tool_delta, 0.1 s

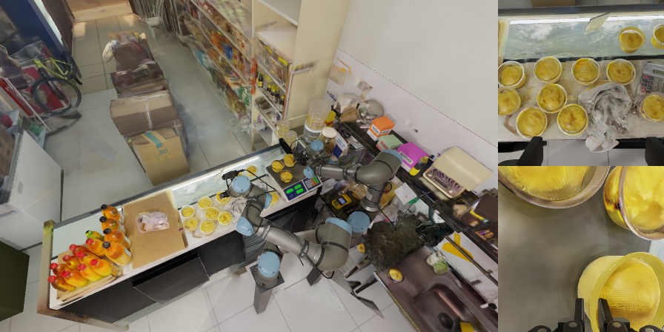R 354 1366 1166, -32 90 29, -64 -43 64, 15. L -97 1104 717, -20 88 43, 91 1 41, 88. Camera 1529, 0 77 64, 100 0 0

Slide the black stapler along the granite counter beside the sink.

R500500485500500500500
